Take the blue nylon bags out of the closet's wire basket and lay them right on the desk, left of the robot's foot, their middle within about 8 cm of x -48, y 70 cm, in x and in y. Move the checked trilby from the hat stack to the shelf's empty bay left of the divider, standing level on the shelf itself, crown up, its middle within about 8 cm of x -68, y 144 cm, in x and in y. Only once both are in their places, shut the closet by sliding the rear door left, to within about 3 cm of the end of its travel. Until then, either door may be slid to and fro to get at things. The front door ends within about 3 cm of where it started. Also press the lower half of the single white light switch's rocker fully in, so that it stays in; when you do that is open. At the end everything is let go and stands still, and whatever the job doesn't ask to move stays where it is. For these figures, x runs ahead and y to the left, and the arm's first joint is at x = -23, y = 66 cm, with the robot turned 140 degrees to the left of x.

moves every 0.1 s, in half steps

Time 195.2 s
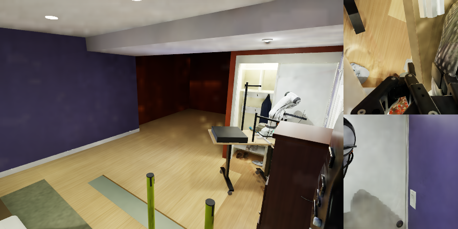C515 R915757951451586515418448525031e933604879

R480512510
R482506510502500506500
R485504510
R488502508
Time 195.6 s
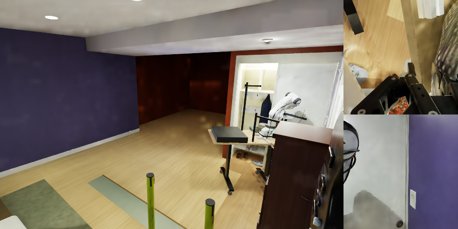C515 R914758951450585516419448526031e935606879

R491502508
R491502508
R493502507
R495500507
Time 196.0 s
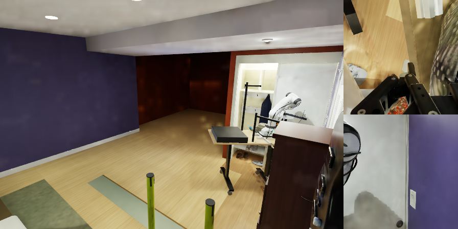C515 R912759952449585516419447525031e937607878

R498500504
hold
hold
hold
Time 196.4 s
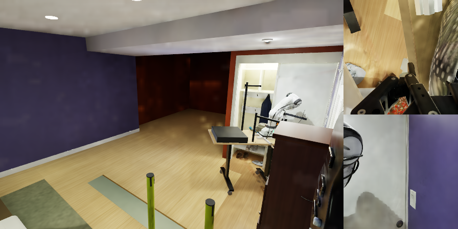C515 R912759953449584517419446525031e938609877

R500500494
R500500494
R500500494
R502500496
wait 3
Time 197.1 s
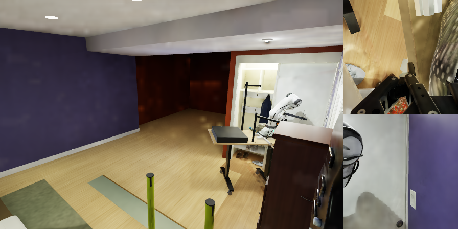C515 R912759953449584516420446525031e938609877

R500498497500500500469
R500498497500500500469
R500498497501500499472
R501498499501500499482
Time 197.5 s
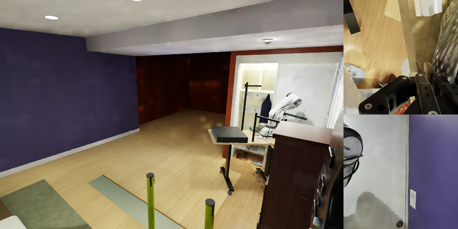C515 R912759952448584516420446525006e938609877

R501498499501500499492
hold
hold
hold
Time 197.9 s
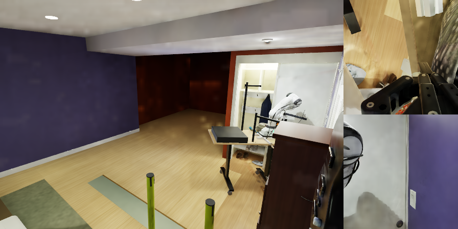C515 R913759952449584517420446525002e937609877

hold
hold
hold
hold
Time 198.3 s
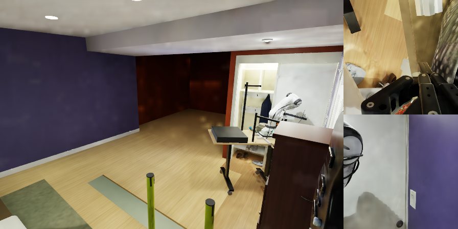C515 R913758952449584517419446525002e937608876

hold
hold
hold
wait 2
R500472503
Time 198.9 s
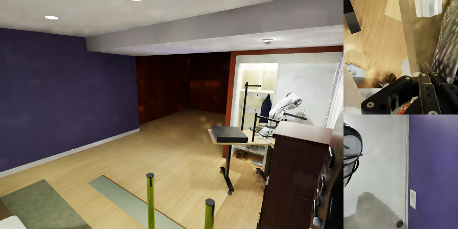C515 R912758952449584517419446524002e936608876

R499442501
R498414504496506504499
R497398503490512506500
R495390518481524514500
